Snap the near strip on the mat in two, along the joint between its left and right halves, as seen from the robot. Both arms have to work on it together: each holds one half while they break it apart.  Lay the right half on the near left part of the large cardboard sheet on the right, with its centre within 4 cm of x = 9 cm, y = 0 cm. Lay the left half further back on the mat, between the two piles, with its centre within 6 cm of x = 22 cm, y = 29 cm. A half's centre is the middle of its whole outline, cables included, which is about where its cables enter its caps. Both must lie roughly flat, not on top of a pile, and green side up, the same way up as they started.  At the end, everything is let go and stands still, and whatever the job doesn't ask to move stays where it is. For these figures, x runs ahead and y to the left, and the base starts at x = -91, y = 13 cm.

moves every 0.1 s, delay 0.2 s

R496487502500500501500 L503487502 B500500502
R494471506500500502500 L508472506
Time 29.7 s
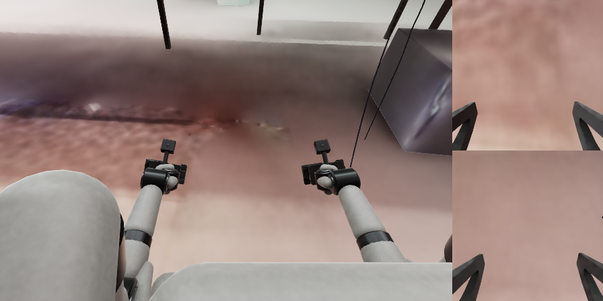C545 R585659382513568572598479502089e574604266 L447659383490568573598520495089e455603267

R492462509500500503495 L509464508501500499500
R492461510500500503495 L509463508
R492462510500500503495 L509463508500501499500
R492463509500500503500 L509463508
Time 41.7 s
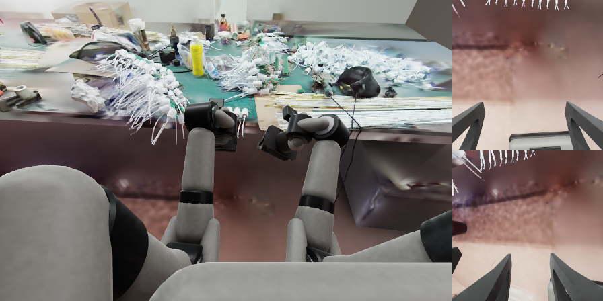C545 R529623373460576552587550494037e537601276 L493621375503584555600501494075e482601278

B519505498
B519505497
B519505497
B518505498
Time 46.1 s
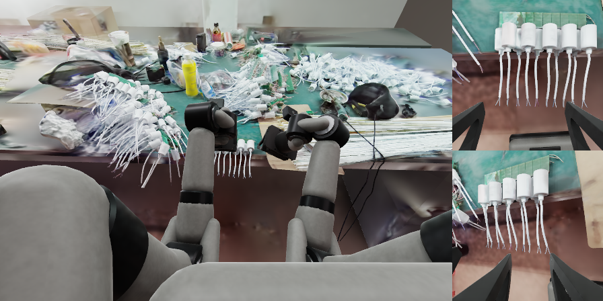C545 R529623373460576552587550494037e537601276 L493621375503584555600501494075e482601278

B518505497
B518505498
B519505498
B519505498
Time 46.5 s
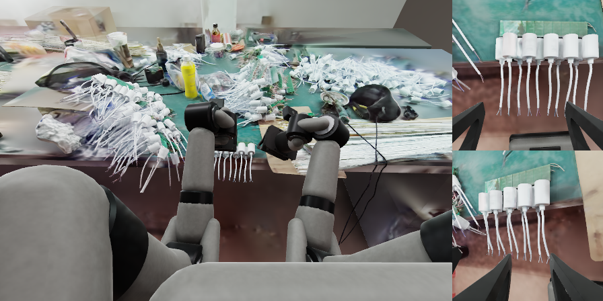C545 R529623373460576552587550494037e537601276 L493621375503584555600501494075e482601278

B519505498
B519505498
B518506497
B518506498
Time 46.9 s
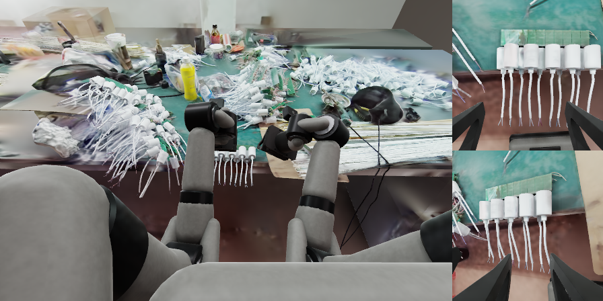C545 R529623373460576552587550494037e537601276 L493621375503584555600501494075e482601278

B518506498
B519505498
B519505498
B519505497
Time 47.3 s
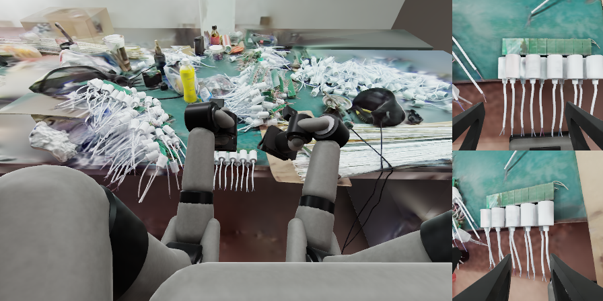C545 R529623373460576552587550494037e537601276 L493621375503584555600501494075e482601278

B519505497
B518505498
B518505498
B518505498
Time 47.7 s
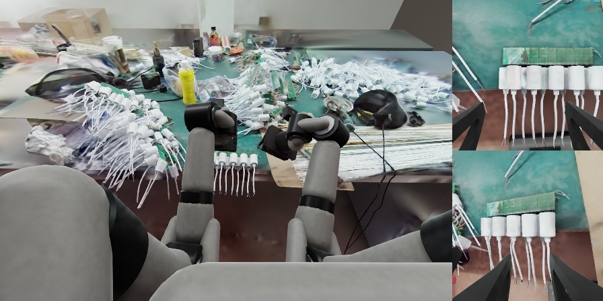C545 R529623373460576552587550494037e537601276 L493621375503584555600501494075e482601278

B514504498
B509503499
B505502499
hold
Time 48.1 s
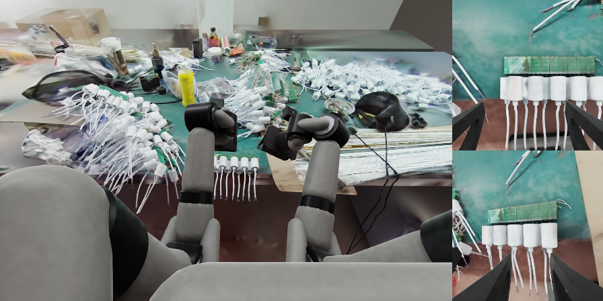C545 R529623373460576552587550494037e537601275 L493621375503584555600501494075e482601278

hold
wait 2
R501506500 L500507501
R502512501 L500514502499500499500
R502519501 L500523501
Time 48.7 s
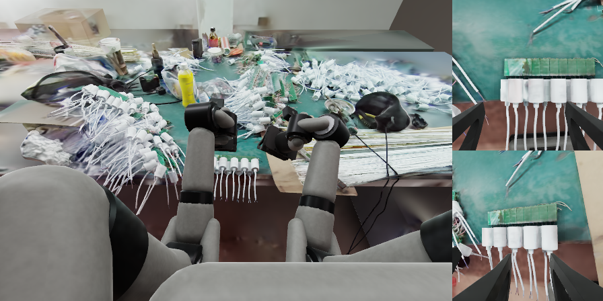C545 R529622373460575552587550494037e538601276 L493621375503584555600501494075e482601278

R501523501 L501527501
R501522501e502501496 L500528501
R500519500499499499500e499500498 L500524500e505503493
R498514500 L500518500e509502494
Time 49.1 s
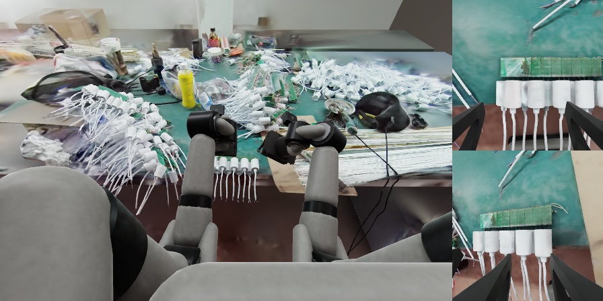C545 R530629374460575553587550494037e541602274 L493629377503584554600500494075e481601277

R496510502 L503514500
R497508501 L505511502
R499508500 L502509501
R498507501 L502509500
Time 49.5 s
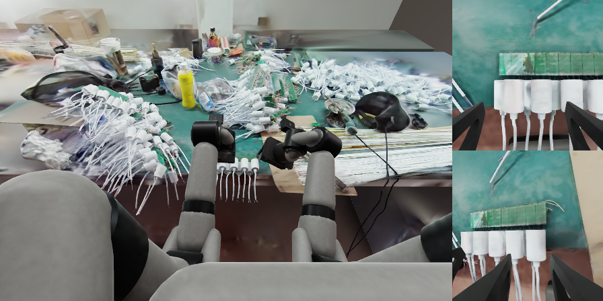C545 R530635374460575552587550494037e541603273 L492635377502584554600501494075e482602276

R499507500 L502507500e508500497
R499506500 L501509500e509500497
R499506501e496498500 L504509500
R498505500e495498500 L504506500
